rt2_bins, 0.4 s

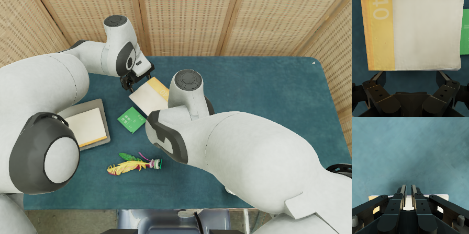R 509 -8 85, 6 7 -100, -69 72 1, 10. L 678 153 69, -6 -7 -100, -69 72 -1, 85. Camera 211 0 851, 37 0 -93, 1 -100 1

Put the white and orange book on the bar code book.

0 131 154 129 127 129 150 225 107 155 129 129 129 149 0
